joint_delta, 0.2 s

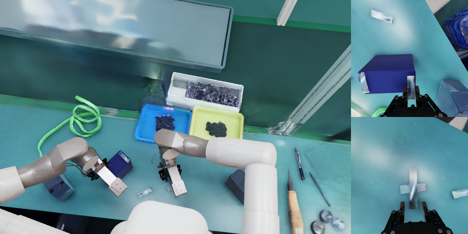R joints 87 3 -121 -77 -5 -42 60, 313 10 30, -19 -8 -98, -39 92 0, 33. L joints -113 76 128 -130 2 15 -74, 276 265 135, 0 0 -100, -81 59 0, 14. Camera 19 -13 1245, 42 3 -91, 10 -99 2

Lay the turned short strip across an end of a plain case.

R487497495505488504493499 L511495507505507504512495
